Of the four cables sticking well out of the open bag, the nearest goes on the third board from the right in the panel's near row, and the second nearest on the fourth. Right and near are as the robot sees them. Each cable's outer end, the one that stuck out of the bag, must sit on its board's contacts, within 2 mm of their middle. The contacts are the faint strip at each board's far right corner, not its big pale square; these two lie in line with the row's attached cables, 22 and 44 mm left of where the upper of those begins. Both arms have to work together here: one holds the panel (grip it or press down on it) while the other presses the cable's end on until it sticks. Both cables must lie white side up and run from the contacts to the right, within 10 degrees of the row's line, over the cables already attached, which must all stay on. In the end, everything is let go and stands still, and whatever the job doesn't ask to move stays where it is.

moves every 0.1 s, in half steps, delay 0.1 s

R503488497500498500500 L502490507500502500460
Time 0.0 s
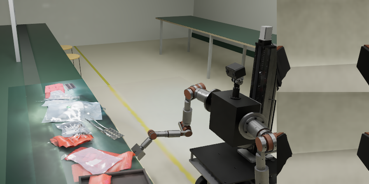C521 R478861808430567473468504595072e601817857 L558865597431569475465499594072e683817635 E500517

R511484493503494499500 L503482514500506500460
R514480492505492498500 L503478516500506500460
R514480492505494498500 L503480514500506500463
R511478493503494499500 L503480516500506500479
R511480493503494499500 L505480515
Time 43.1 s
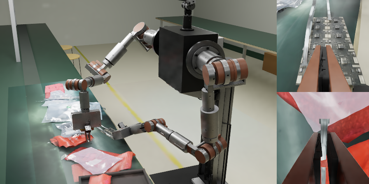C521 R438714626506599484405501468006e451654712 L471719657440547565573501568000e574692559 E500517

R506494483
R508492477
R510488472
R508488473
R508488473
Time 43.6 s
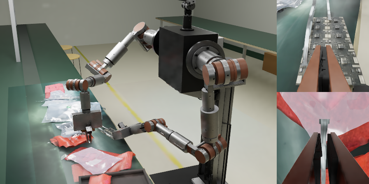C521 R439712621506599485405500468006e453651707 L471719657440547565573501568000e574692559 E500517

R508492477
R508488479
R508484479
R509482476
R509482476
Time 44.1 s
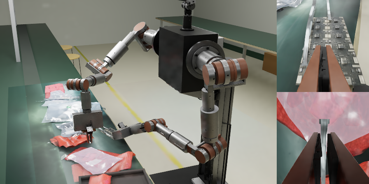C521 R441710615506599485405500467006e454648701 L471719657440547565573501568000e574692559 E500517

R505476485
R502472494
R499472496
R499480497
R499480504
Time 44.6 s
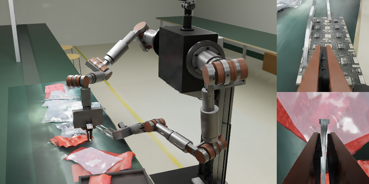C521 R442704612505599484405500468006e454644698 L471719657440547565573501568000e574692559 E500517

R497476508
R495474509
R495474509
R497476508e484486509
R499486504e487488506
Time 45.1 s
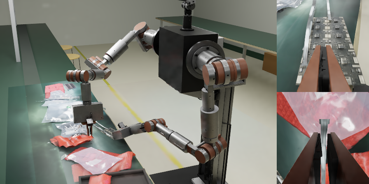C521 R442697613506598484405500468006e453643699 L471719657440547565573501568000e574692559 E500517

R495496502
hold
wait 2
R502502507501498503500e499502504
R502510529506494507500e494510517
R506518560511490510500e488520534
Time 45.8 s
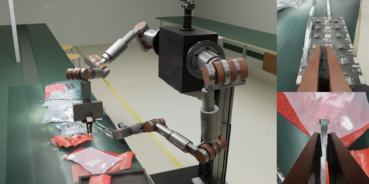C521 R442697615504599485406499466006e451643701 L471719657440547565573501568000e574692559 E500517

R513530588517484513500e481528551
R521540612522480516500e479532563
R528542632524476517500e480536572
R537544643526474516500e483534577
R542542647527474514500e485530575
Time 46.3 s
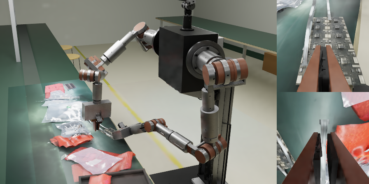C521 R448706643491600503414494449006e446650715 L471719657440547565573501568000e574692559 E500517

R541534643526474512500e488526572
R536526628523478508500e490520562
R529518600518482504500e493514549
R518510560510490502500e497508531
R506504524e498502512
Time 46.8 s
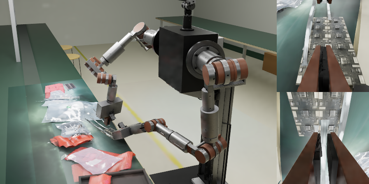C521 R457713674481596519426499433006e443656731 L471719657440547565573501568000e574692559 E500517

R502500505
hold
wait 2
R501506496
R502512494
R503512497
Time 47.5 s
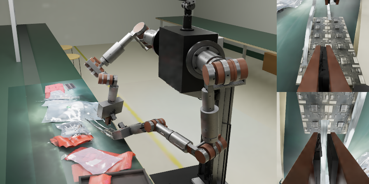C521 R457714676481596521426500432006e444656732 L471719657440547565573501568000e574692559 E500517

R503512497
R503510497
R503508497
R503506499
R500506500
